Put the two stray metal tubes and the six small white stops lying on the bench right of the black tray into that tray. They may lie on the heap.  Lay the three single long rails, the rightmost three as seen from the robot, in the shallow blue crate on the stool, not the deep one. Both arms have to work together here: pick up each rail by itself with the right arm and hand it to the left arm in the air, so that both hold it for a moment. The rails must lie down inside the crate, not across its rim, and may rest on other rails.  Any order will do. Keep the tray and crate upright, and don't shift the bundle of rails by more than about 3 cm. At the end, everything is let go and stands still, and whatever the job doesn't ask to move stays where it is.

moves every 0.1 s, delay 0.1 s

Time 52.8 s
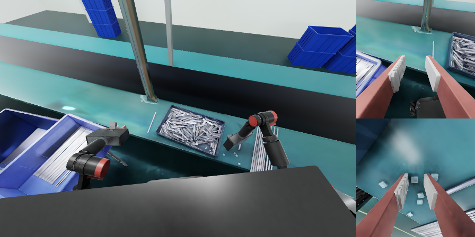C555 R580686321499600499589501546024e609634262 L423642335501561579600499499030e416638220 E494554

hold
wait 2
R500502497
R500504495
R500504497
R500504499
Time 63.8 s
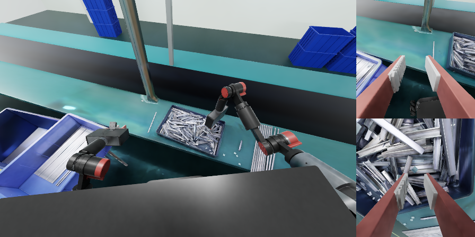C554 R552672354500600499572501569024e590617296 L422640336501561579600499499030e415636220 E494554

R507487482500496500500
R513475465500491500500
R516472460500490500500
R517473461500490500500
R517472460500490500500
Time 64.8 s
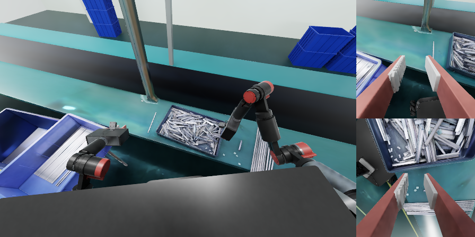C554 R562653327499600499554501584024e602623286 L422640336501561579600499499030e415636220 E494554

hold
R501509498e503504493
R505532490e511514475
R510555478e519521455
R513566468e523522444
R513559466e521516447
R510537475e514508464
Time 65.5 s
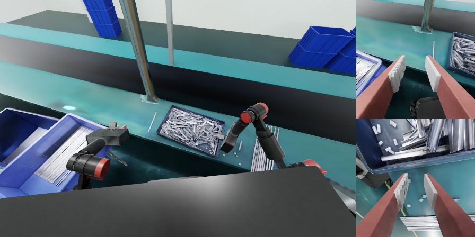C554 R566679316499600499554501584024e608630271 L422640336501561579600499499030e415636220 E494554

R504515489e506503485
R500503498
hold
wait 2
R501503499
R502507498
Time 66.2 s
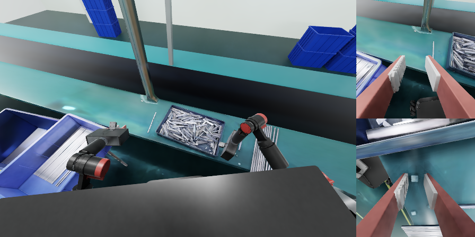C555 R569685312499600500554501584024e612633262 L423642335501561579600499499030e416638220 E494554

R501506499
R500504500
R500503500
R500503499
R500503500
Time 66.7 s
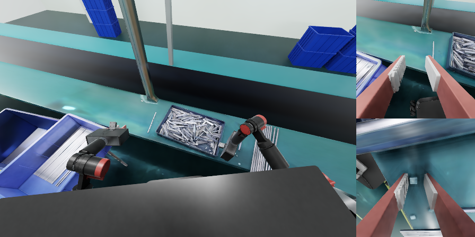C555 R569687312499600500554501584024e613633261 L423642335501561579600499499030e416638220 E494554

R500503500
hold
hold
R500500500500500500476
R500500500500500500476
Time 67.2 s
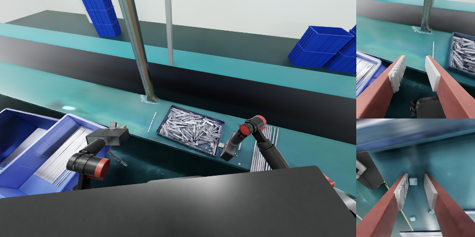C555 R569688312499600500554500584014e613633261 L423642335501561579600499499030e416638220 E494554

R500501499500500500486
R500500500500500500491
R500500500500500500491
R500500499500500500491
R498485504
R496470508
R494465512
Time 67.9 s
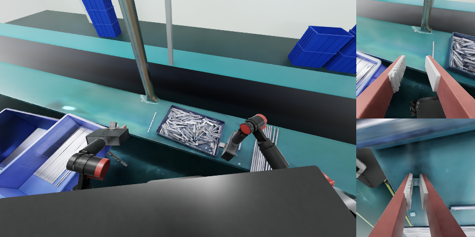C555 R569682313500600499554500584010e612632265 L424642335502561579600499499030e416638220 E494554

R492466513
R492466514
R493466514
R495480508
R498494502
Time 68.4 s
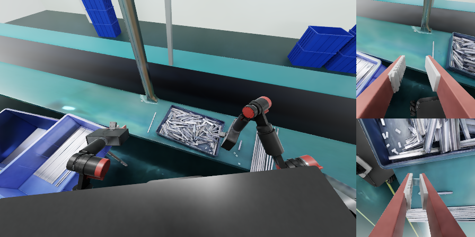C555 R566666320500600500554500584010e606629277 L423642335501561579600499499030e416638220 E494554

hold
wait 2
R498501505e497499503
R492503517e490498508
R485505531500500502491e482495514
R480507540e477492519
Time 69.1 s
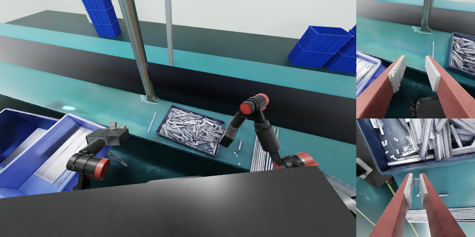C555 R562668327499600499554501584010e601627281 L424642335501561579600499499030e416638220 E494554

R477509543501499501491e472490521
R476509543501498501491e469487521
R477509538500497500491e470486521
R480508530500496498491e474485518
R484507522500496498491e479488513
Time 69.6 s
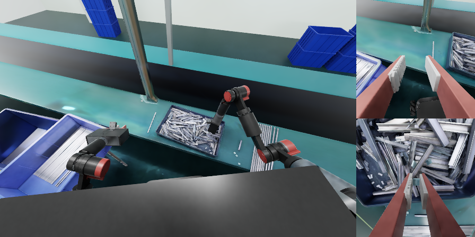C555 R551673348499600499551501586010e588622291 L423642335501561579600499499030e416638220 E494554

R491504512e487493507
R496501504e495497503
hold
hold
hold
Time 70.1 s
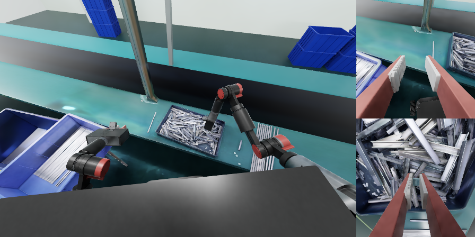C555 R549674351500600499549501587010e584619294 L424642335501561579600499499030e416638220 E494554

hold
R500500500500499500515
R500500500500499500515
R500500500500500500509
hold
hold
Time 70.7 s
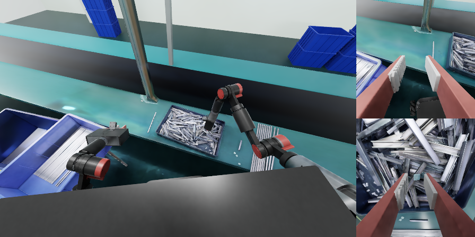C555 R549674351500600499549501587024e584620293 L424642335501561579600499499030e416638220 E494554

hold
R511488487500498500500
R521477473500496500500
R524475469500495500500
R525475468500495499500
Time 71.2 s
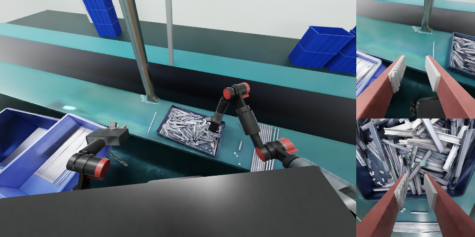C554 R553664343499600500543500590024e587620292 L422640336501561579600499499030e415636220 E494554

R515487482
R504498496
hold
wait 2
R505505497500501501500e506503495
R518518488501502501500e521511482
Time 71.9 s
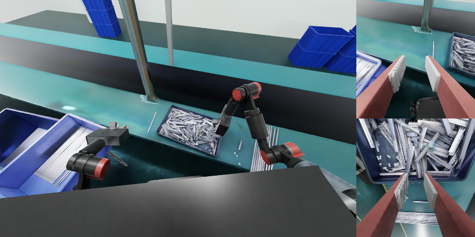C555 R559663337500600500542500591024e597625284 L423642335501561579600499499030e416638220 E494554

R534532474501503500500e539517464
R545539459501503500500e554517449
R549539445e562511438
R546532437e561501436
R539522436498498499500e554492442
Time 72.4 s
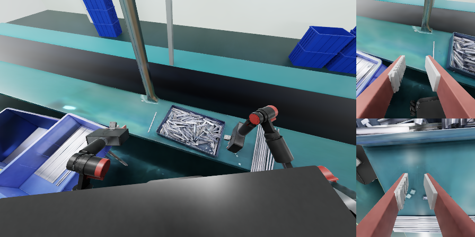C554 R579679315499600502545498589024e617628264 L422640336501561579600499499030e415636220 E494554

R528513445497497499500e542487455
R517507464e526489472
R506503486e510495489
R502501497
hold
